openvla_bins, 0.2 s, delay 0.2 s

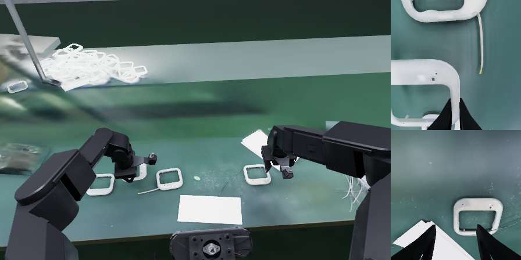R 274 136 975, 1 72 69, -100 6 -5, 49. L -231 173 986, 3 71 70, 15 69 -71, 8. Camera 858, -1 -72 -69

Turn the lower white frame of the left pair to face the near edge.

128 128 128 128 128 128 126 127 128 129 128 146 143 0
